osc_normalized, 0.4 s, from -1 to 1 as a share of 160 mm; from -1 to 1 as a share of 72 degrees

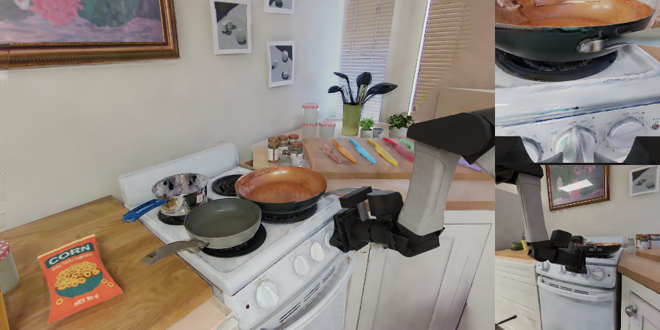R 495 -178 -47, 92 -18 -35, -18 -98 3, 36. Camera 150 441 438, 71 -62 -34, -68 -73 -7

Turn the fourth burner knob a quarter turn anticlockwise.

[-0.002, 0.004, -0.001, -0.024, 0.000, 0.013, 1.00]
